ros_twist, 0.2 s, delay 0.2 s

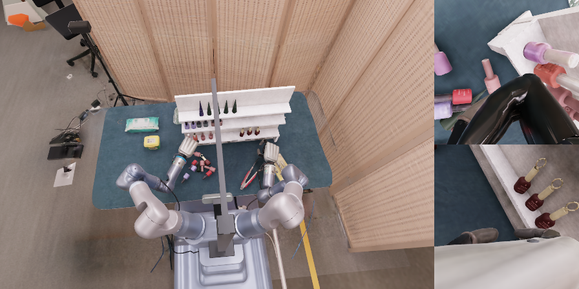R 439 -247 110, 62 60 -51, 78 -41 46, 22, tips -11 94 114, -30 115 140, -36 77 107, -45 70 82, -59 66 70. L 456 132 95, 33 -23 -92, 78 -48 40, 23, tips -1 92 114, 17 115 144, 21 79 91, 37 76 80, 50 77 62. Camera -143 14 1289, 46 -1 -89, -4 -100 0

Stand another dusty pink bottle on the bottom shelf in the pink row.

right_twist: {linear: {x: 0.000, y: 0.000, z: 0.000}, angular: {x: 0.00, y: 0.00, z: 0.00}}
right_gripper: {position: 0.028}
right_thumb: {thumb_x: 0.000, thumb_y: 0.000, thumb_z: 0.000}
right_index: {index_x: 0.000, index_y: 0.000, index_z: 0.000}
right_middle: {middle_x: 0.000, middle_y: 0.000, middle_z: 0.000}
right_ring: {ring_x: 0.000, ring_y: 0.000, ring_z: 0.000}
right_little: {little_x: 0.000, little_y: 0.000, little_z: 0.000}
left_twist: {linear: {x: 0.005, y: 0.015, z: -0.066}, angular: {x: 0.01, y: 0.01, z: 0.00}}
left_gripper: {position: 0.030}
left_thumb: {thumb_x: 0.000, thumb_y: 0.000, thumb_z: 0.000}
left_index: {index_x: 0.000, index_y: 0.000, index_z: 0.000}
left_middle: {middle_x: 0.000, middle_y: 0.000, middle_z: 0.000}
left_ring: {ring_x: 0.000, ring_y: 0.000, ring_z: 0.000}
left_little: {little_x: 0.000, little_y: 0.000, little_z: 0.000}
